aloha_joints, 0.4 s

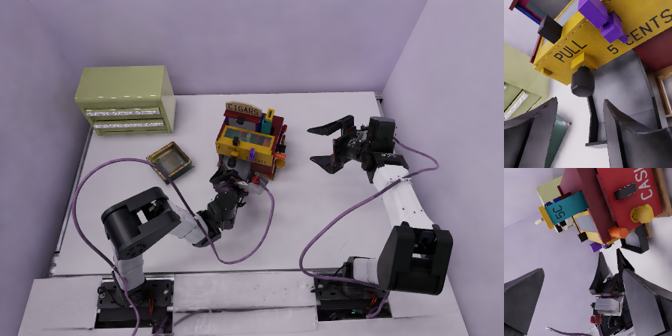R joints -8 76 55 -18 -41 72, 353 -212 224, 66 58 -48, -48 -17 -86, 87. L joints -58 108 36 66 -45 41, 336 35 115, 97 -22 -8, -21 -68 -70, 51. Camera -156 -6 958, 51 -3 -86, -4 -100 1
[-1.007, 1.889, 0.631, 1.152, -0.786, 0.713, 0.59, -0.132, 1.325, 0.952, -0.320, -0.718, 1.264, 1.00]

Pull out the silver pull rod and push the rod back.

[-0.985, 1.927, 0.652, 1.175, -0.764, 0.736, 0.58, -0.132, 1.325, 0.952, -0.320, -0.717, 1.264, 1.00]
